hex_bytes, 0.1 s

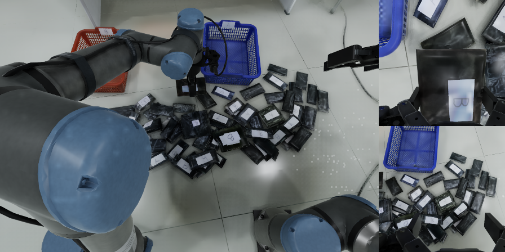R 366 343 304, 1 89 46, 100 -1 -1, 88. L 9 654 469, 2 100 -2, 9 -2 -100, 83. Camera 753, 0 91 41, 100 0 0

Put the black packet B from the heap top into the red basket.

8008008008008008000006A07697FD7FD7FC812838
